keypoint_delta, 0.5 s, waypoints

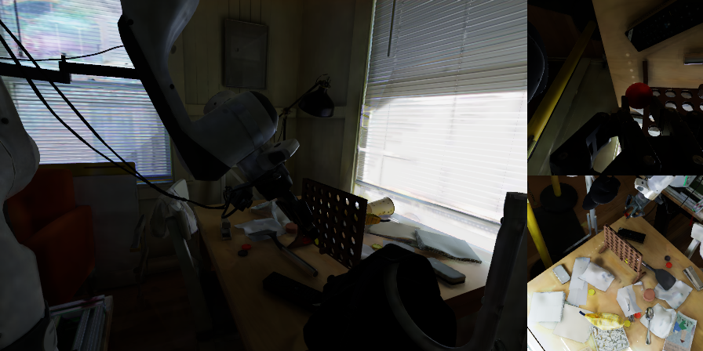R 108 244 532, 60 80 -4, -23 22 95, 31. Camera 431, 0 22 98, 100 -2 0

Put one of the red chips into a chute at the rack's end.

R510451535570394597581378540
